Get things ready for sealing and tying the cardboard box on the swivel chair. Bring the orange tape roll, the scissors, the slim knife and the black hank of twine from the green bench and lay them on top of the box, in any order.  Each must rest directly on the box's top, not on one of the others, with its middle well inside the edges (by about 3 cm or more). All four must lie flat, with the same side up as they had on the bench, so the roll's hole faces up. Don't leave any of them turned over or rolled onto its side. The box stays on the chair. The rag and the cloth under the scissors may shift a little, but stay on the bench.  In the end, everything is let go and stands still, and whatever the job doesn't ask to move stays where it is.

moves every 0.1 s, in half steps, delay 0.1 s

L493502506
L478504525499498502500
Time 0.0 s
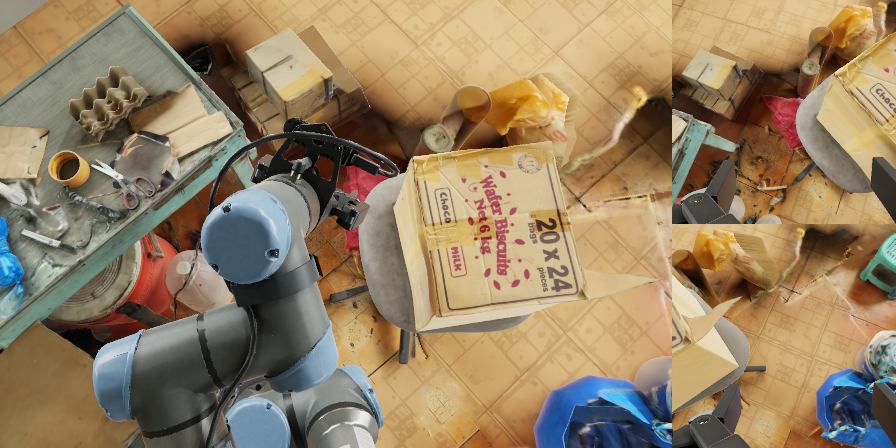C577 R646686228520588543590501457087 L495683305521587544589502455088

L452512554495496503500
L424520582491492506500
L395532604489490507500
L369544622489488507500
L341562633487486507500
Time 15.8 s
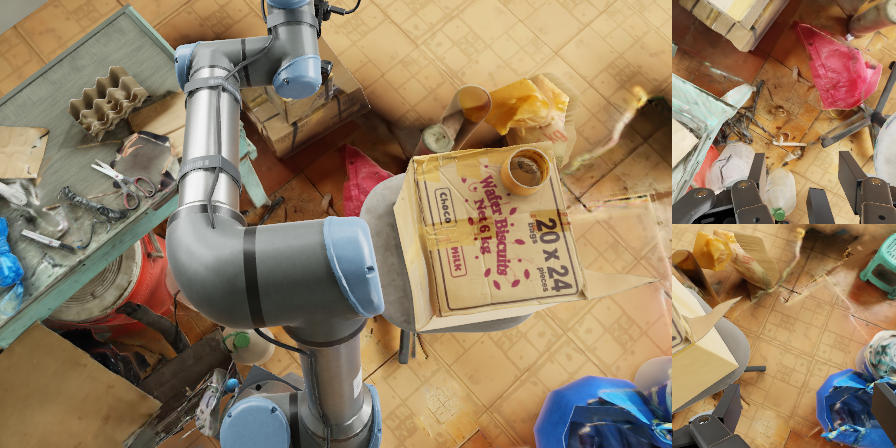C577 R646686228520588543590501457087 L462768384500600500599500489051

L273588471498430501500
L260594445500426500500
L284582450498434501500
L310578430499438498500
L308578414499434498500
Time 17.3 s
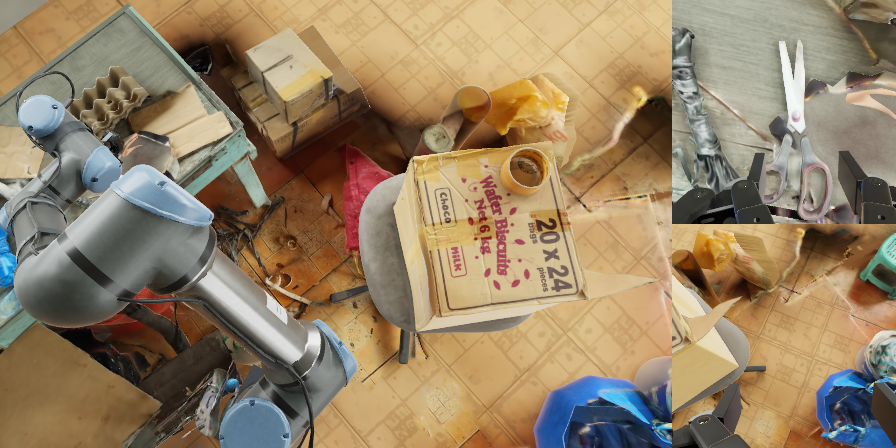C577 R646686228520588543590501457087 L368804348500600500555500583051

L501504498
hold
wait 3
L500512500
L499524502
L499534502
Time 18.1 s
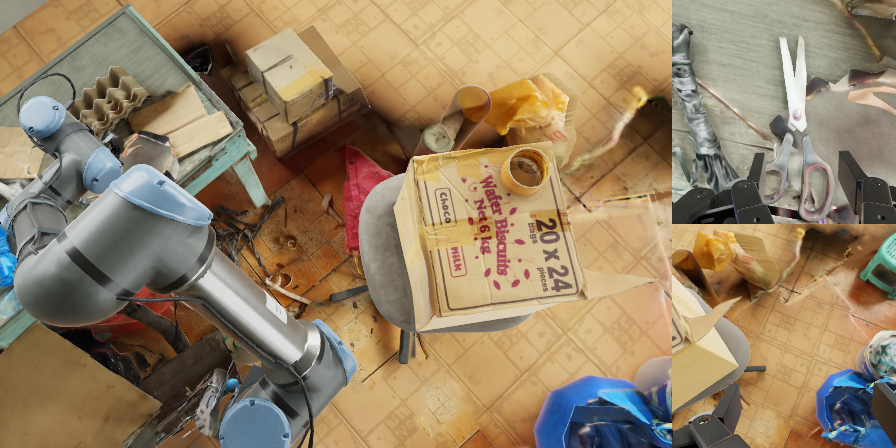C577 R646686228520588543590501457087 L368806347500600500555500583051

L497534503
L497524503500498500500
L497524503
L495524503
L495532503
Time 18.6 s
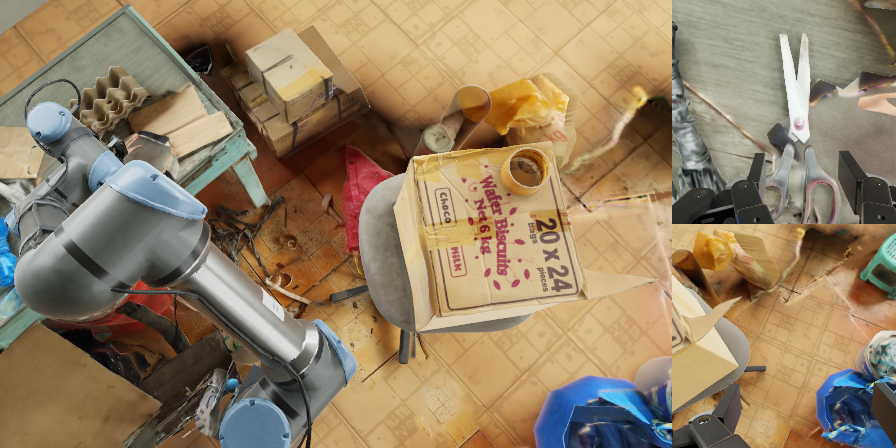C577 R646686228520588543590501457087 L368813348501600499555500584051

L495532503501498502500
L497524503
L497516503
L499512502
L499510502500500500460
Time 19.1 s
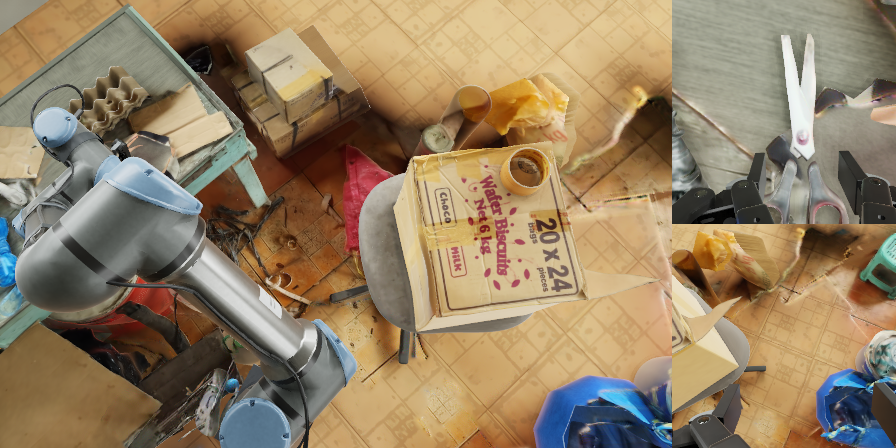C577 R646686228520588543590501457087 L368818348500600499554500584051

L499504502500500500460
L499500502502500499460
L499500502500500500469
L499500502500500500478
L498500501501500502478
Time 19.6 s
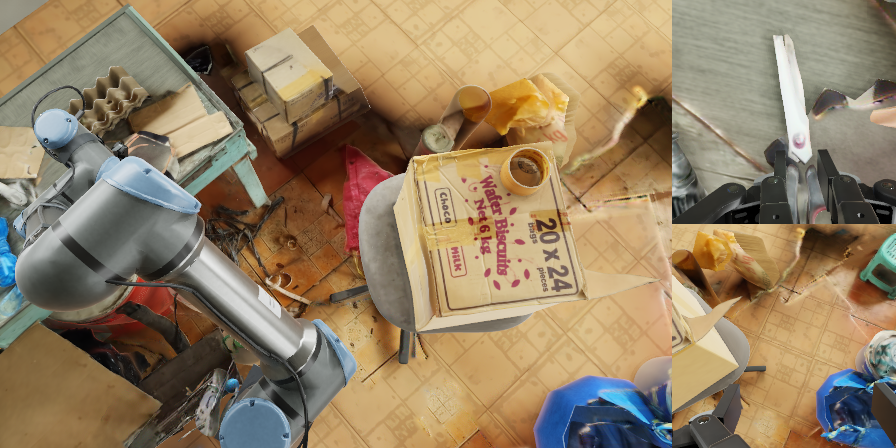C577 R646686228520588543590501457087 L367819348500600499554500584023

L501500502502500499478
hold
L500488500
L500476500
L498464501
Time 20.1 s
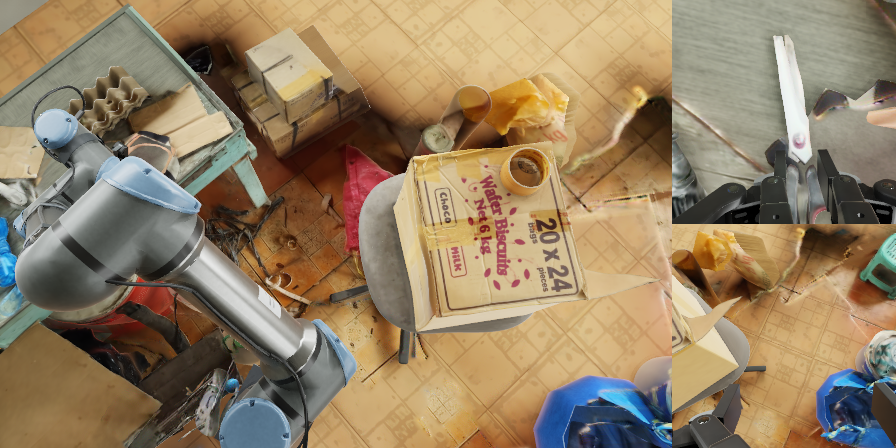C577 R646686228520588543590501457087 L368818348501600500554500584023

L498462501
L498464501
L498464501
L498464501
L498462501
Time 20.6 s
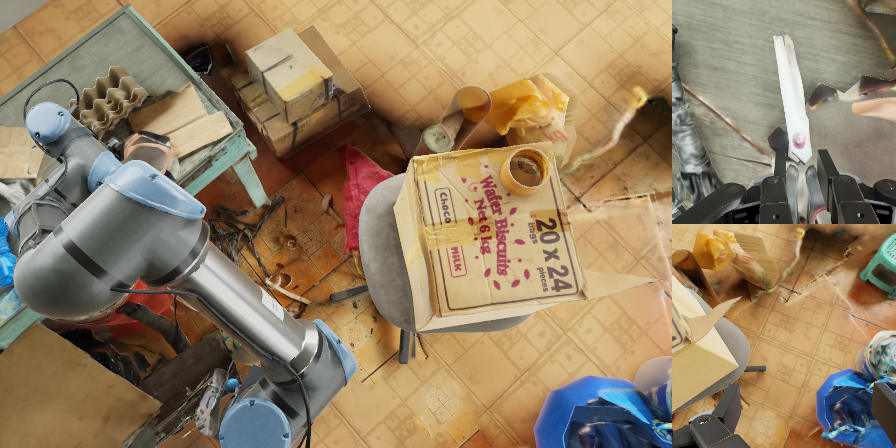C577 R646686228520588543590501457087 L368810348501600500554500584023

L499474502
L499486502
L499496502
L498496501
L498496501
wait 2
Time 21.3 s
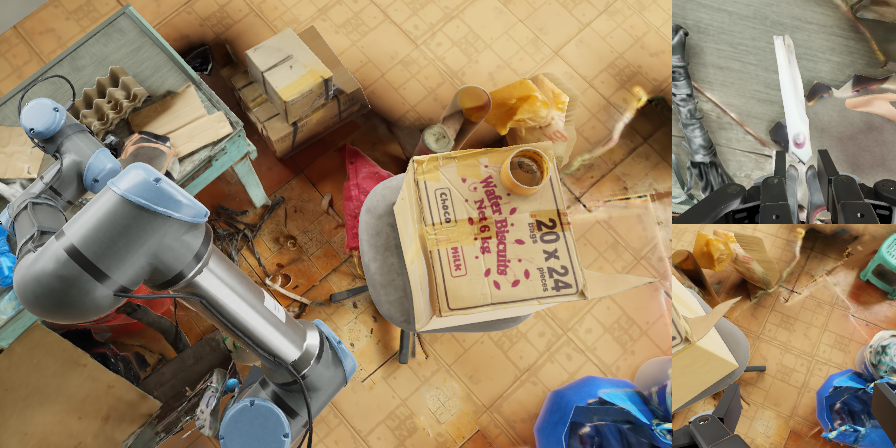C577 R646686228520588543590501457087 L368807348501600500554500584023

hold
L506496507
L529486525500502500490
L564470553501508502490
L606450580501512502490
L644434599500516500490
L684420609500520500490
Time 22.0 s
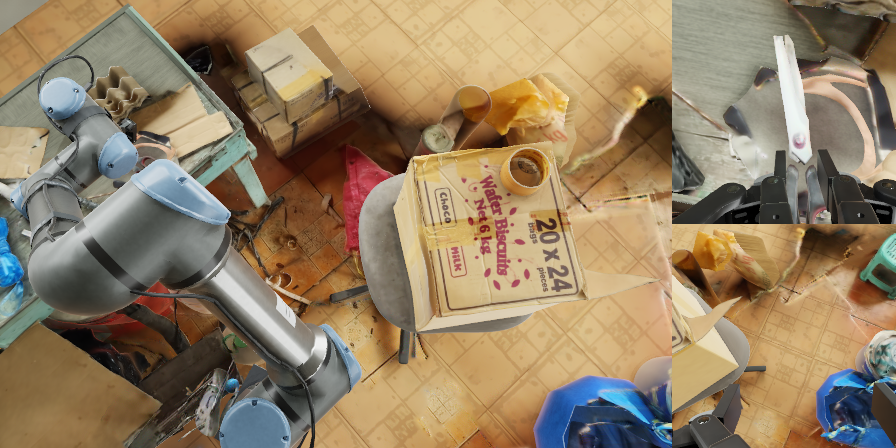C577 R646686228520588543590501457087 L384799360500600500559500580023

L720406613500524500490
L758394606500526500490
L790382589500528500490
L697422549500518500490
L713418531500520500490
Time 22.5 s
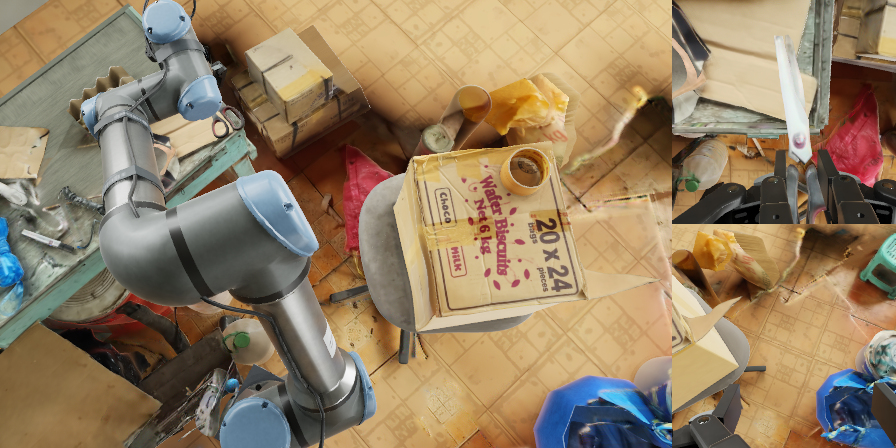C577 R646686228520588543590501457087 L440776382500600500574500567023

L751404512500522500490
L726414509500520500490
L727408483500520500490
L758398452500524500490
L733408457500522500490
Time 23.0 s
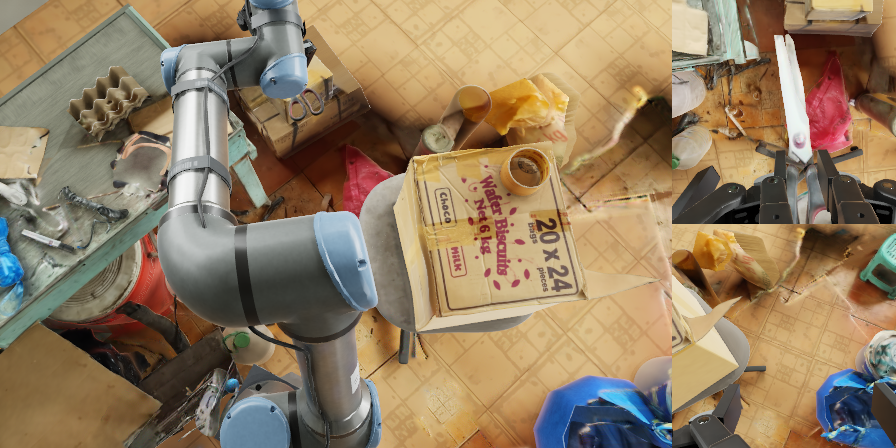C577 R646686228520588543590501457087 L491756381500600500584500554023

L721408429500522500490
L735398396500524500490
L713412405500522500490
L690414388500520500490
L692408358500522500490
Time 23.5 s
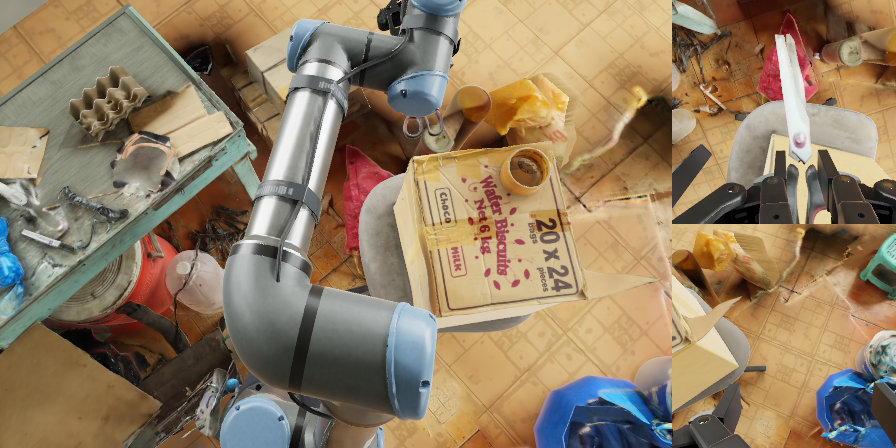C577 R646686228520588543590501457087 L536737363500600500592500540023

L673416372500520500490
L644420365500518500490
L639420345500518500490
L671396287500524500490
L632408304500522500490
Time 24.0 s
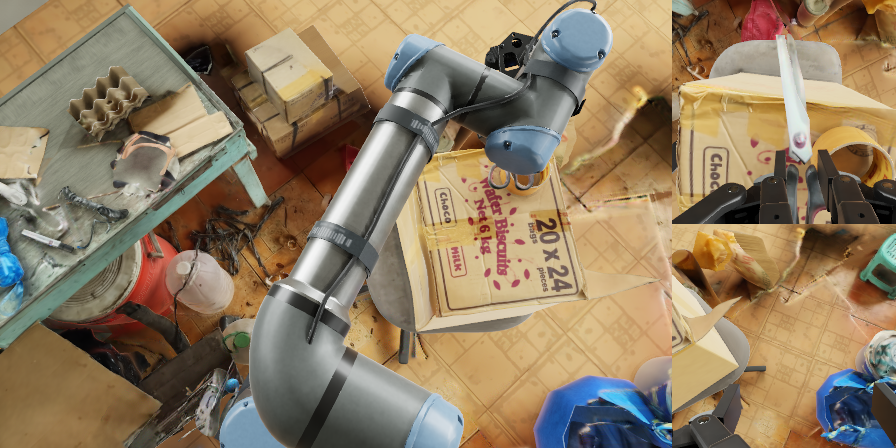C577 R646686228520588543590501457087 L573718330500600500597500525023

L601422325500520500490
L571438353500516500490
L547454388500512500490
L526472433500506500490
L513488470
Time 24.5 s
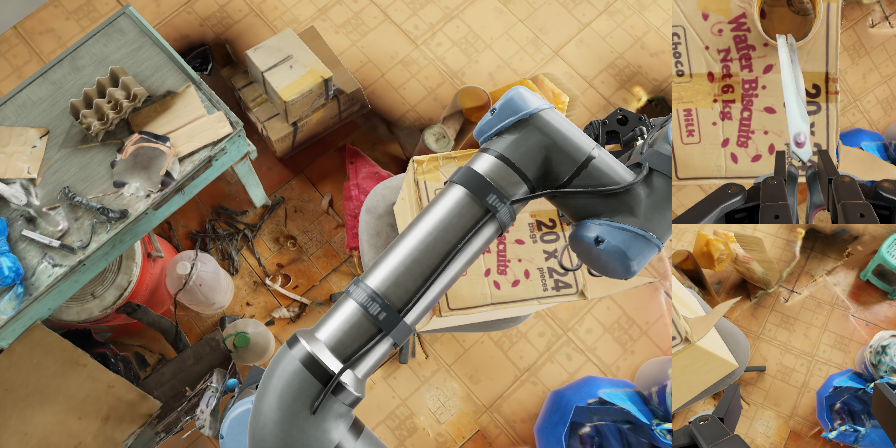C577 R646686228520588543590501457087 L592702295500600500599500512023

L504496493
hold
hold
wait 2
L502520501
L508566508
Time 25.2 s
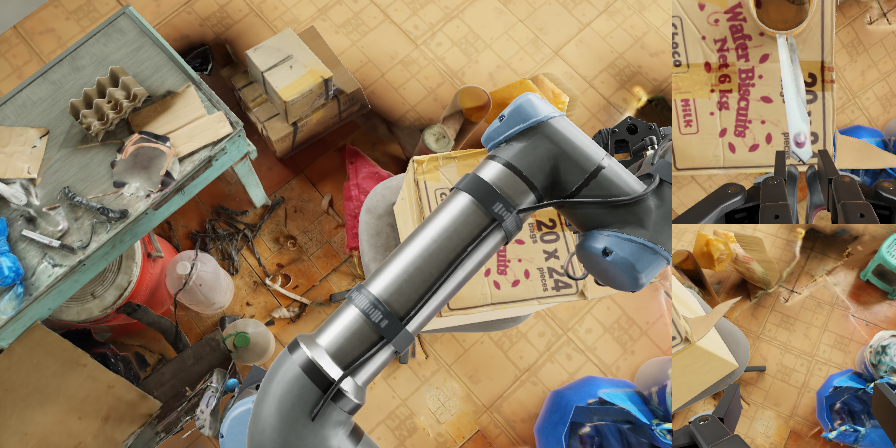C577 R646686228520588543590501457087 L593701293500600500599500511023

L511628510
L506674509
L498686499
L489666490
L489614489
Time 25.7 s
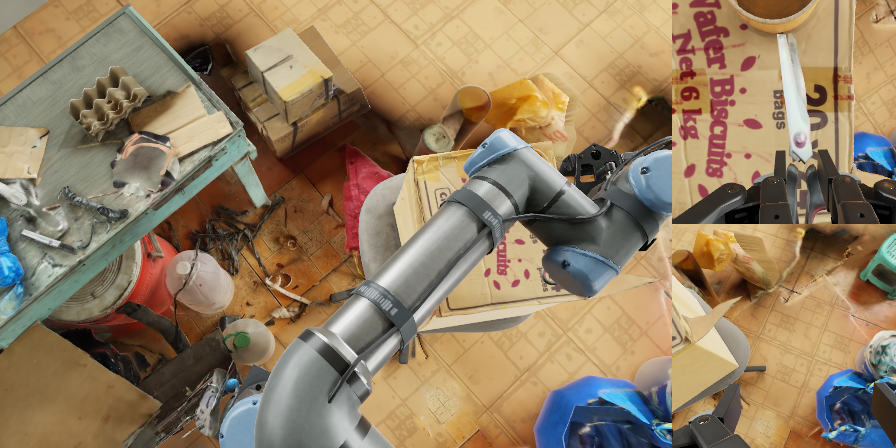C577 R646686228520588543590501457087 L594735294500600500599500512023

L494556493
L498516499
L500504500
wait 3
L500504500
L500506500
L500508500
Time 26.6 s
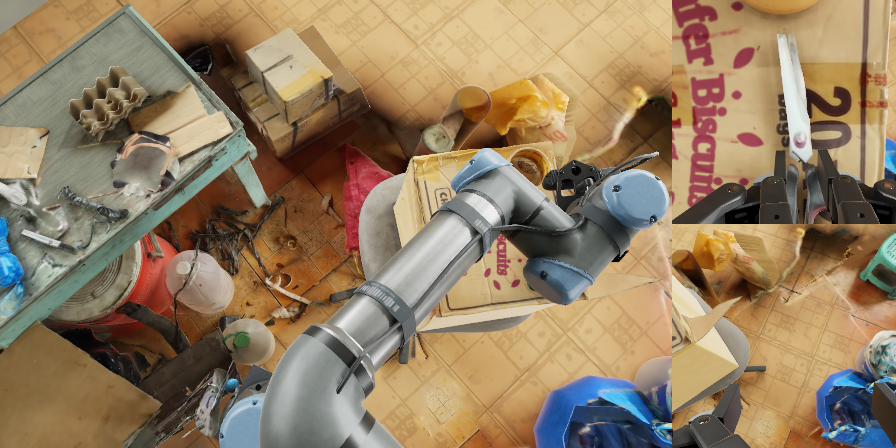C577 R646686228520588543590501457087 L593742293500600500599500512023

L500508500
L498506501
L499506498
L499506498
L500504500500500500514
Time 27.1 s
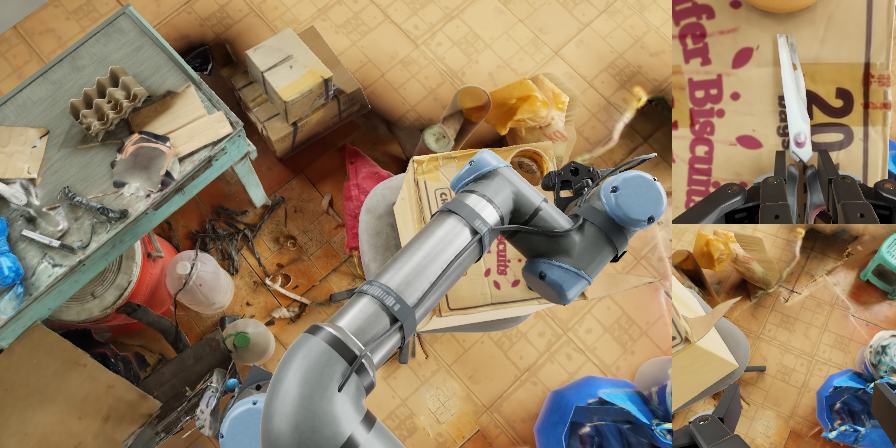C577 R646686228520588543590501457087 L593743293500600500599500511023

L500504500500500500514
L500502500500500500514
L500502500500500500506
hold
hold
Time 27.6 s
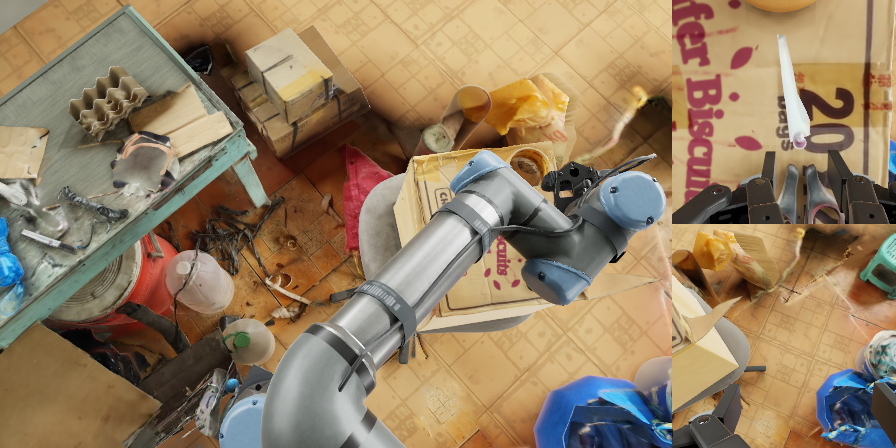C577 R646686228520588543590501457087 L593744293500600500599500511037

L503464503
L505382505
L503304503
L497310497
L495396495
L497468497
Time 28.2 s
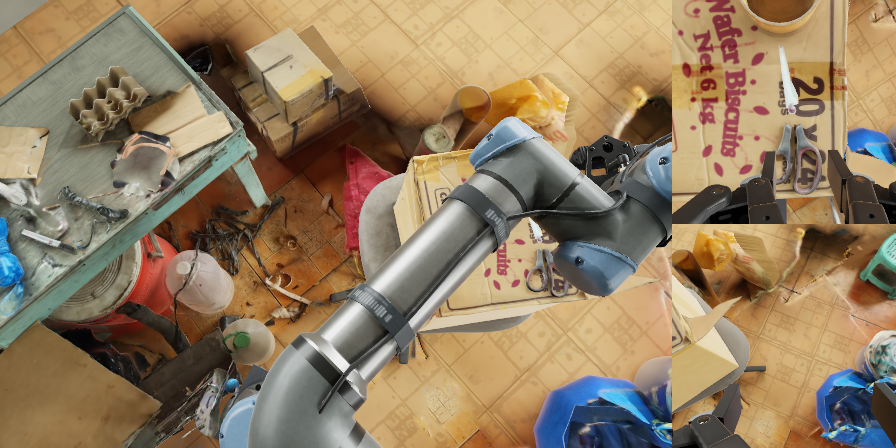C577 R646686228520588543590501457087 L593714293500600500599500511037

L500496500
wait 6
L496502507
L487508530500496500500
L471520563500494500500
L451534598500488500500
L430546626500486500500
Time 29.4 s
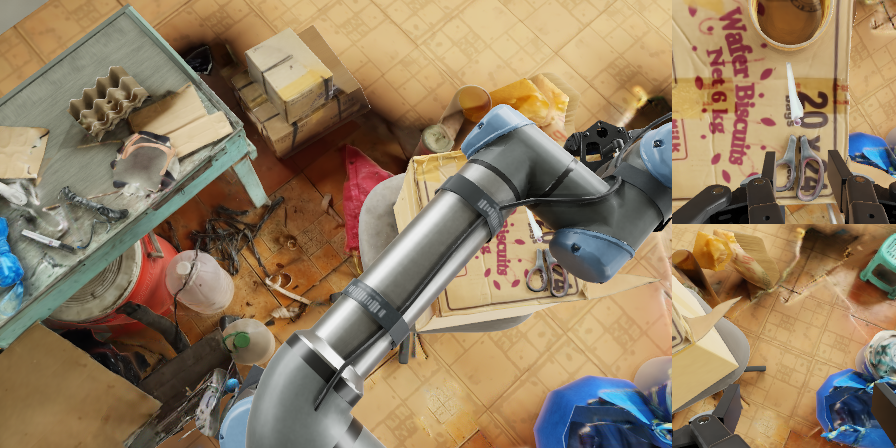C577 R646686228520588543590501457087 L589716302501600500599499515037

L407556649499482502500
L379566668499480502500
L350574682498476501500
L317580691500472500500
L285588687500470500500
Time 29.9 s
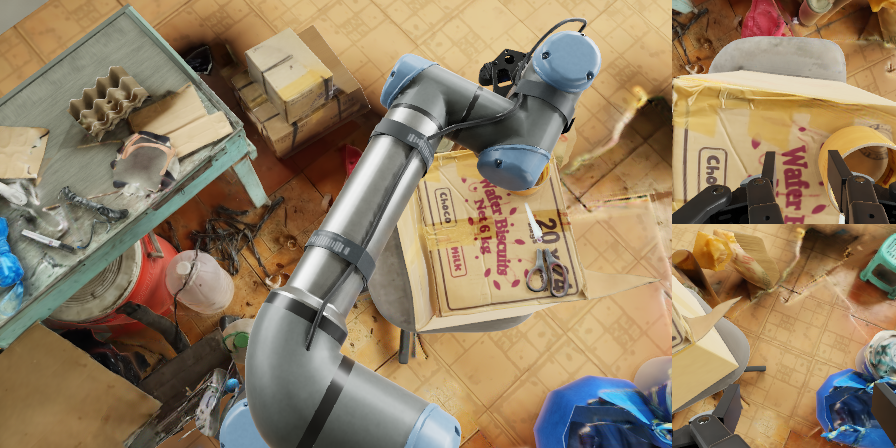C577 R646686228520588543590501457087 L560730341500600500595500532037

L251594677500468500500
L332564608498480501500
L315566597498480501500
L272578593498476501500
L292568582500478500500
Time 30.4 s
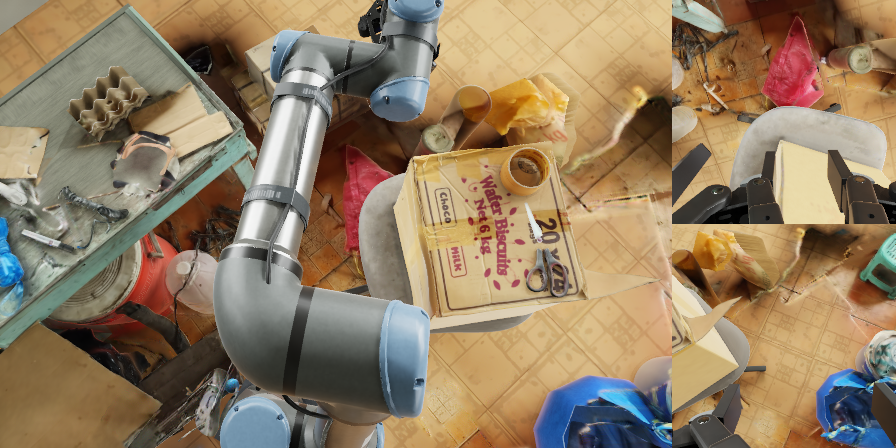C577 R646686228520588543590501457087 L519744368500600500588500548037

L281572558498478501500
L244580543500476500500
L270572536498476501500
L271574511500478500500
L243582489498474499500
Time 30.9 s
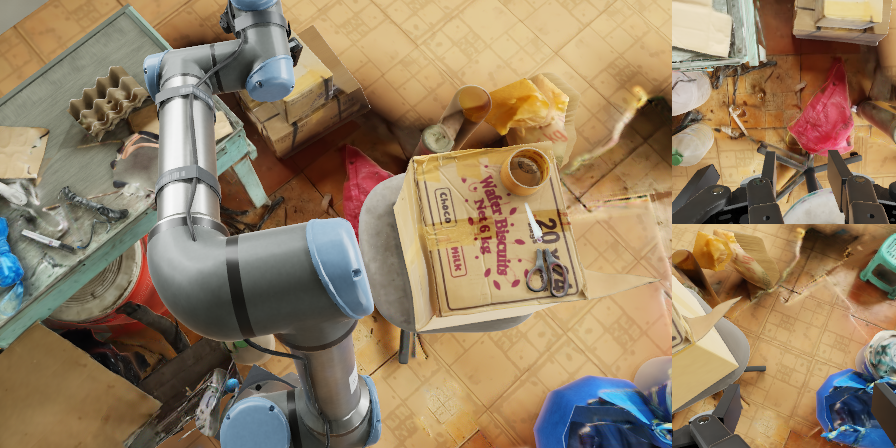C577 R646686228520588543590501457087 L465760381500600500577500564037

L266572485499478498500
L277570462498478499500
L258578436500476500500
L282568442500478500500
L301568420500478500500
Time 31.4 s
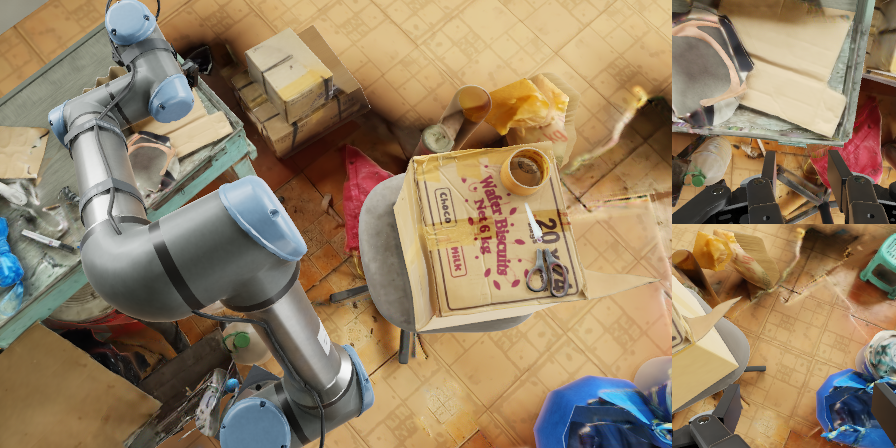C577 R646686228520588543590501457087 L404778371500600500562500579037

L293572397498478501500
L313566404498480499500
L337562398498482499500
L335564378499480498500
L288580331500472500500
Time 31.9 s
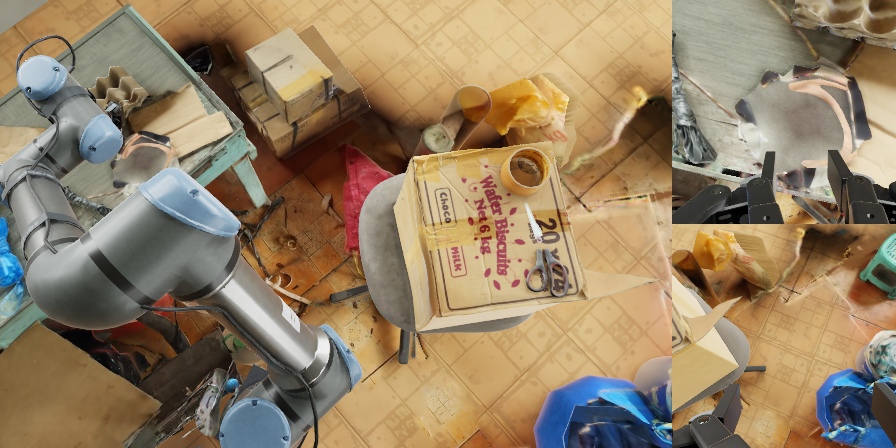C577 R646686228520588543590501457087 L364791350500600500549500587037

L326574333500476500500
L357566343500480500500
L387556360499484498500
L414546384499486498500
L442536414499488498500
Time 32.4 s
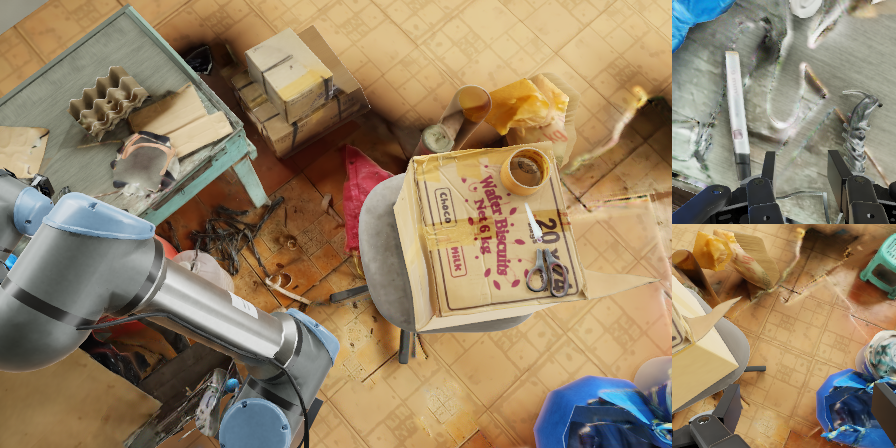C577 R646686228520588543590501457087 L334803319500600500535500594037

L467524447500494500500
L489514474
L500508492
L503506497
L504504499
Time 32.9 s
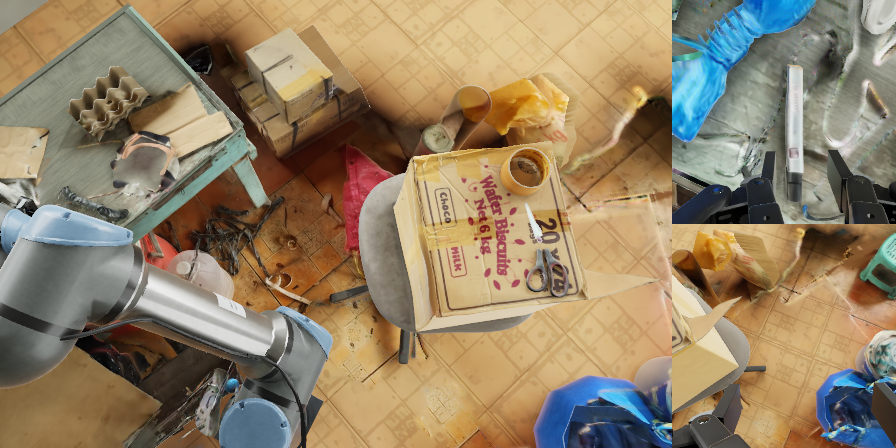C577 R646686228520588543590501457087 L328807310500600500532500595037

L502504499
hold
hold
hold
hold
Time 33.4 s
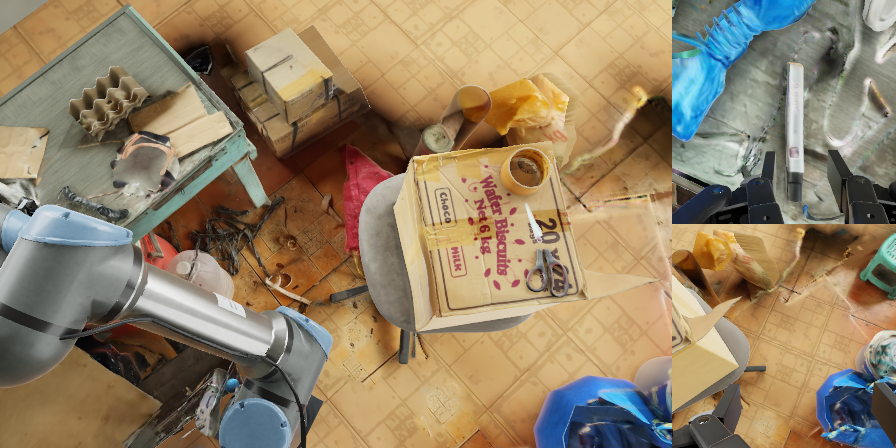C577 R646686228520588543590501457087 L328807310500600500532500595037

L500512500
L498522499
L498532499
L498534499
L498534501500502500500
L498534501
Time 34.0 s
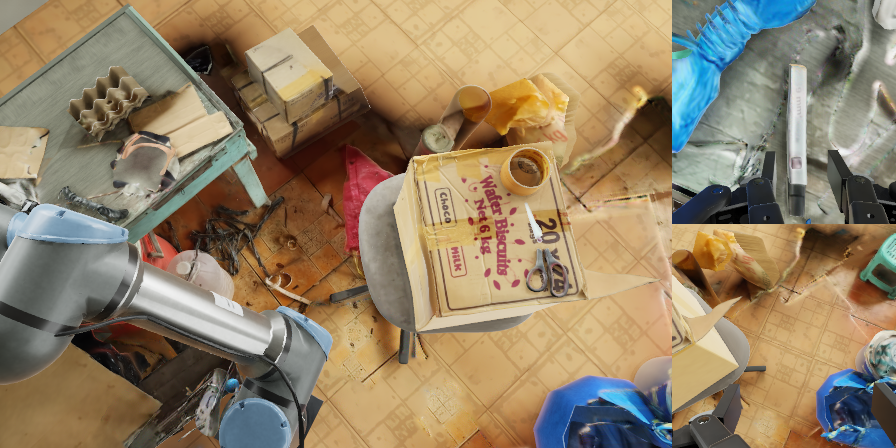C577 R646686228520588543590501457087 L328813310500600500532500595037

L498532501
L496530501500502500500
L498524501
L498518501
L498510499501500502464
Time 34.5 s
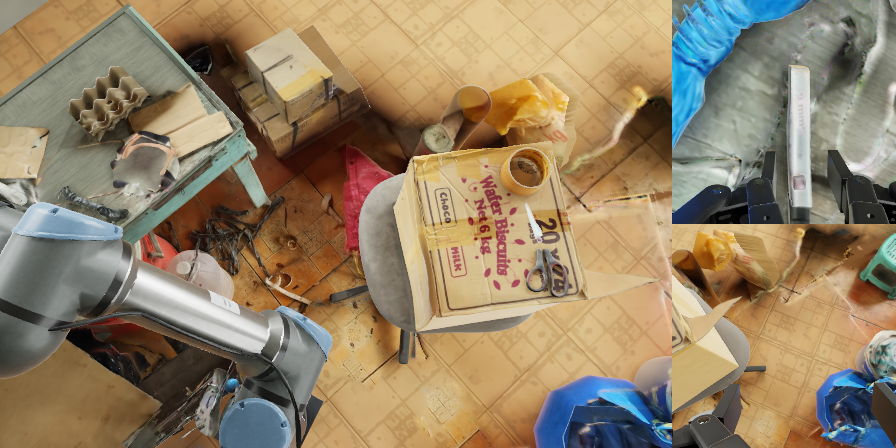C577 R646686228520588543590501457087 L328820310500600500534500594037

L498506499500500500464
L499502498500500500466
L500502500500500500483
L500502500500500500485
L500500500500500500485
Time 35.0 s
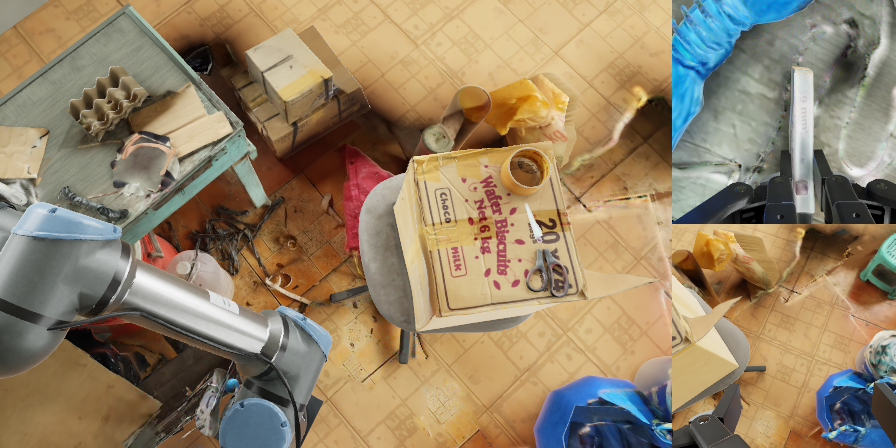C577 R646686228520588543590501457087 L327820310500600500534500594016

L502488499500500500485
L502476499
L500466500
L498464501
L498464501
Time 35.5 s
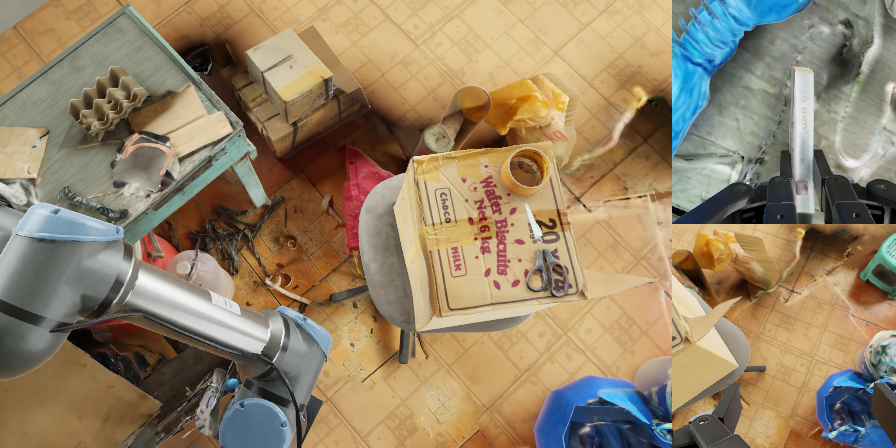C577 R646686228520588543590501457087 L328816310500600500534500594016

L498462501
L498462501
L498462501
L498474501
L498486501
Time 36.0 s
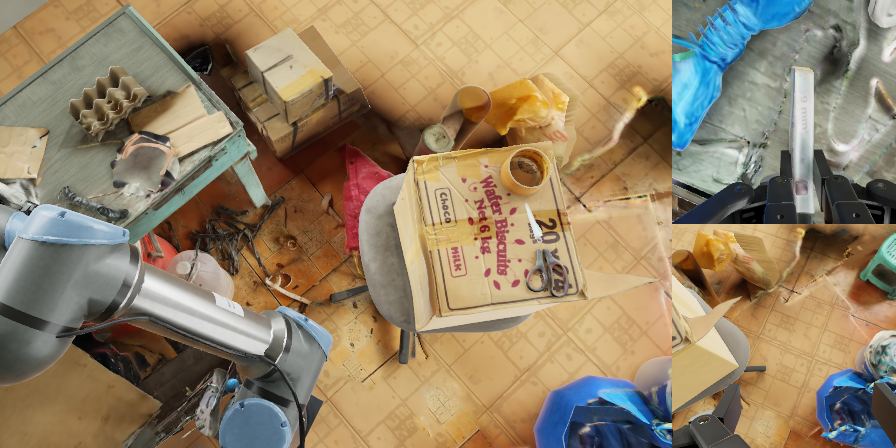C577 R646686228520588543590501457087 L328809309500600500534500594016

L498496501
L498496501
L496496501
L498496501
L498496501
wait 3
